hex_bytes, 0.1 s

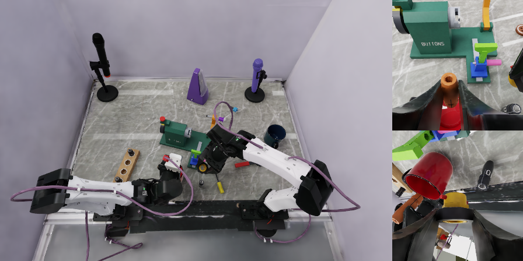R 59 830 318, -37 93 9, 77 36 -53, 46. L -57 819 328, 24 24 94, 97 3 -26, 22. Camera 978, 3 86 51, 100 -3 0

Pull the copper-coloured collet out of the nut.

7E783982B76A7B78A9FFF7F88007FD800800800FFF
